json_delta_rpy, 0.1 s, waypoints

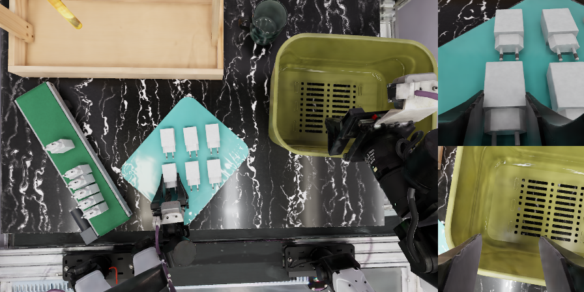R 363 -254 281, 78 6 -62, 8 -100 0, 57. L 237 111 21, 99 9 -9, 8 -100 -3, 36. Camera 313 0 741, 1 -4 -100, -2 -100 4

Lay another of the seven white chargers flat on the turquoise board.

{"right": {"position": {"x": -0.3, "y": 0.6, "z": -0.1}, "rotation": {"roll": -0.1, "pitch": 0.1, "yaw": 0.1}}, "left": {"position": {"x": 0.0, "y": -0.2, "z": 0.5}, "rotation": {"roll": -0.9, "pitch": -0.1, "yaw": -0.4}, "grip": 0.29}}
